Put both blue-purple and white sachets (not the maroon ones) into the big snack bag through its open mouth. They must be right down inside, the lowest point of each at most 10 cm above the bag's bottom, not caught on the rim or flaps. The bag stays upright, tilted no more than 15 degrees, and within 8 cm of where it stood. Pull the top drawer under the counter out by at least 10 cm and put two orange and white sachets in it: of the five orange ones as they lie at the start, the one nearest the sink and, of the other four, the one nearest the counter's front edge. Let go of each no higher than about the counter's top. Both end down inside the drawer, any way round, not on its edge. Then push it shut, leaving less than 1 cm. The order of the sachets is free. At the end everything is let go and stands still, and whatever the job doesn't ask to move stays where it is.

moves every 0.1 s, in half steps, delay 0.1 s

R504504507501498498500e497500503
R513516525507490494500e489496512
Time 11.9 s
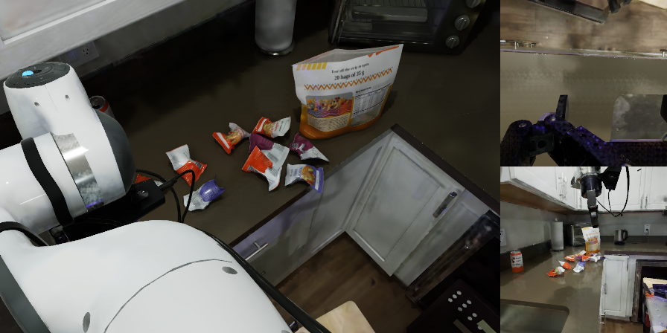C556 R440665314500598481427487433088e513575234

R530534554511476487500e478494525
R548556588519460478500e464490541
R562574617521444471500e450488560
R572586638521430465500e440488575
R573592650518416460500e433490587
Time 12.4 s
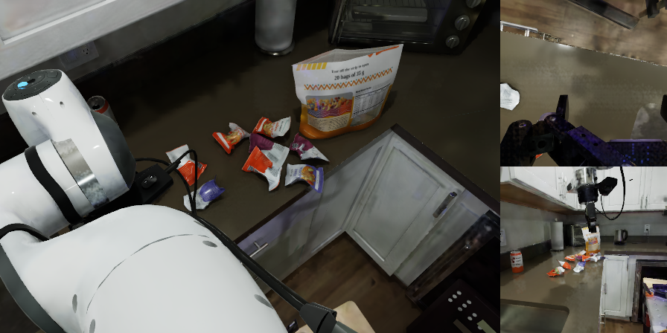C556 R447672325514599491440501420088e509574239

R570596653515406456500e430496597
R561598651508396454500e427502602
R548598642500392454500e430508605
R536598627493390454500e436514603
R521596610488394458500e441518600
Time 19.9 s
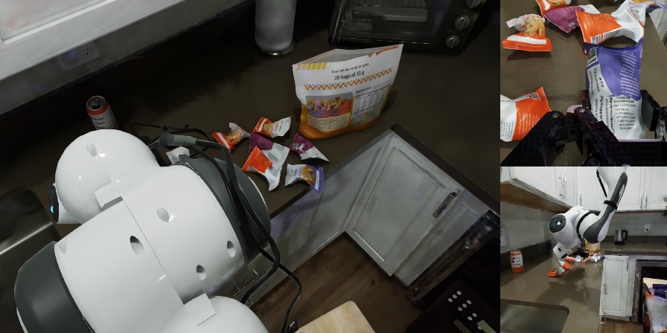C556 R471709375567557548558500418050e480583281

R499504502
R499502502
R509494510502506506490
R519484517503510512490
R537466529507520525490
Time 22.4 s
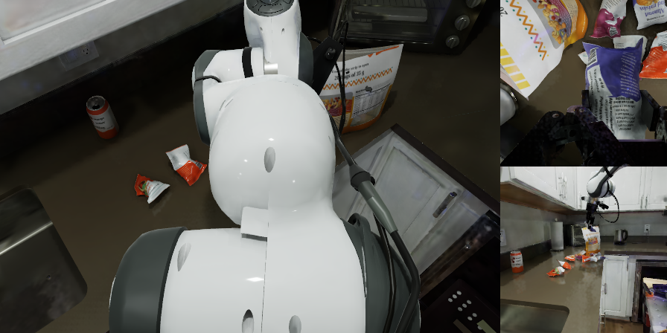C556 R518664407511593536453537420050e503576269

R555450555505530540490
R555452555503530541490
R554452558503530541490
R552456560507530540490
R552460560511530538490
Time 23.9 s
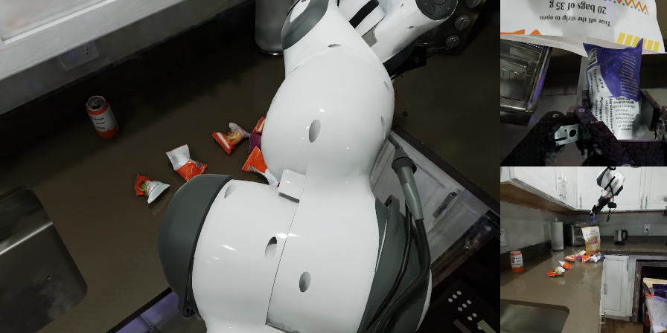C556 R549642429488573567405510471050e509579279

R507502531508508506490
R504504530507506504490
R504504530507506504490
R504502530508506506490
R499504527505502505490
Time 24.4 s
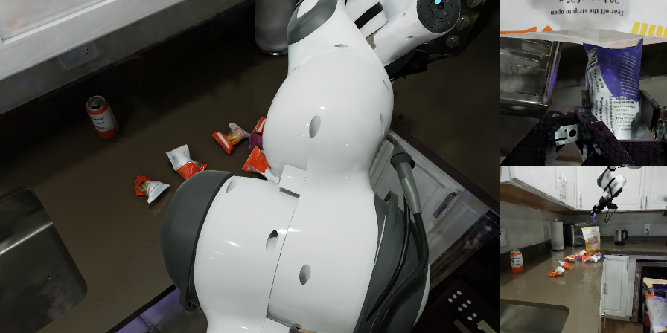C556 R553640432490568572402508479050e509580281

R494506523
R491506521
R489506520
R489506520
R488508518
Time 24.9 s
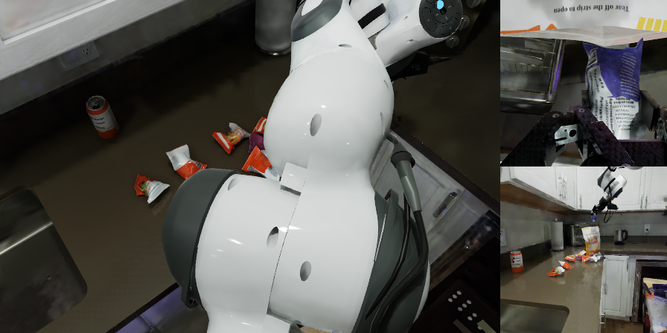C556 R554640432490567574402507481050e509580282

R490508517
R493506512
R496502507
hold
R499498498
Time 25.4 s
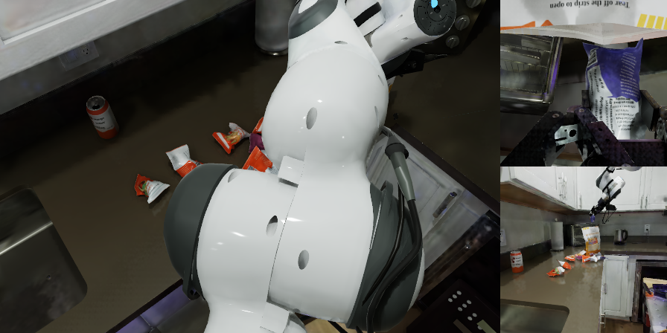C556 R553641435490567574402507480050e509581284

R498498494
R498498494
R498500494
R498500494
R498500494
R498500494
R498498494
R499498496
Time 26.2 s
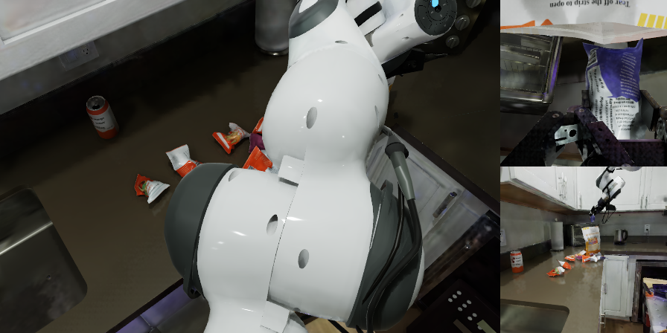C556 R553641435489567574402507480050e509581284

R495502505500506500490
R494504514500510500490
R490512532500522500490
R485520550499534498490
R484530561499538498490
R483538565497540497490
R493540556499532496490
R504538545501524496490
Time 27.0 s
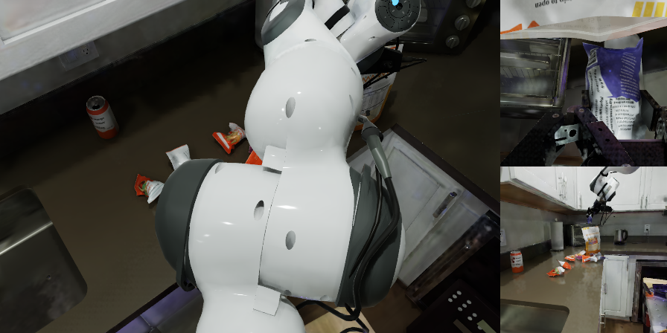C556 R549645441500567574400505495050e506583288

R509536531501516496490
R512536521501512496490
R509536516501506496490
R506538513499502496490
R502542506497494497490
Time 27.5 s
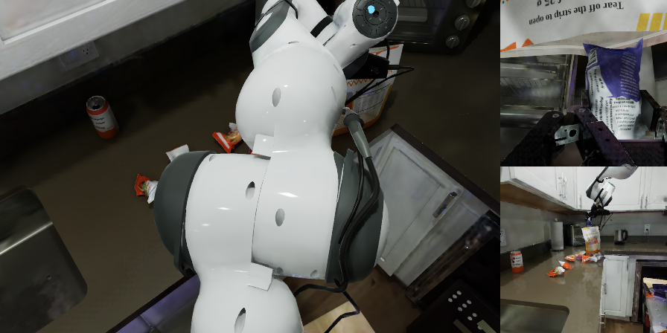C556 R549652444504569573400506501050e505586293

R499544502495488495490
R495546497491480496490
R492546494487476497490
R493534498491480496490
R495528504493484498490
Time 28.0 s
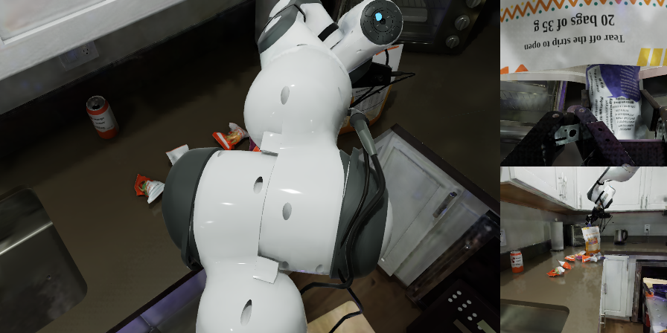C556 R549660442499573568401507491050e506587294

R494524508495488497490
R493526510496490499490
R495526512496492499490
R496522514498494499490
R497522513498494499490
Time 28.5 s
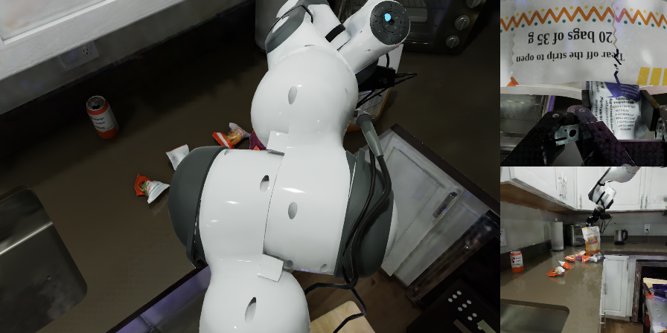C556 R548664440494576565402506483050e508587295

R497522513498494499490
R497520513498494499490
R498514515
R500510515
R500506515
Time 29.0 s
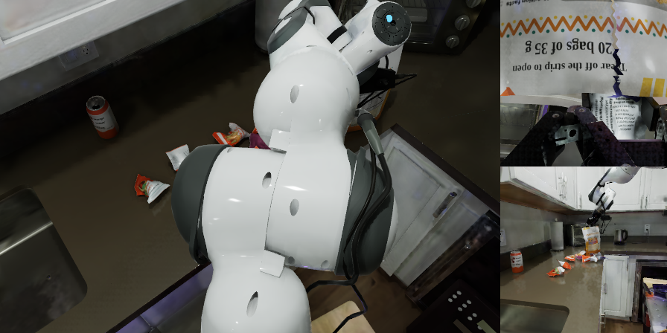C556 R547667440492577563402506480050e508588296

R500506515
R499506513
R499506513
R500504508
R502502506
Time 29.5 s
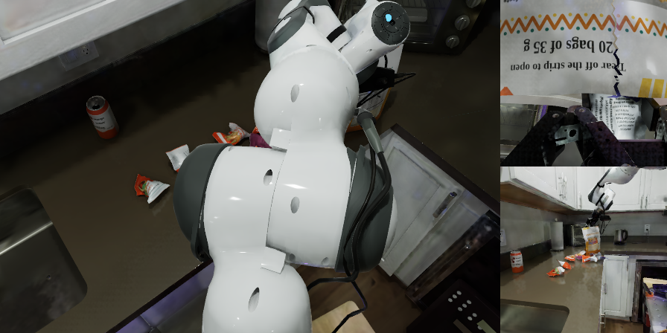C556 R547667442492577563402507479050e508589297

hold
hold
hold
hold
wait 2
R499498498500500500524
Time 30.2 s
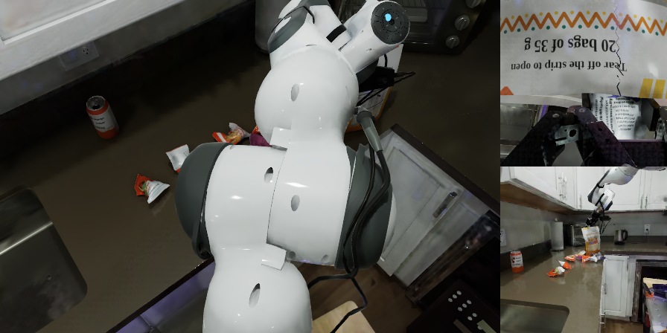C556 R547668442492577563402507479050e508589298

R499498498500500500524
R499498498500500500524
R499498498500500500518
R499494496500500500509
R501492496
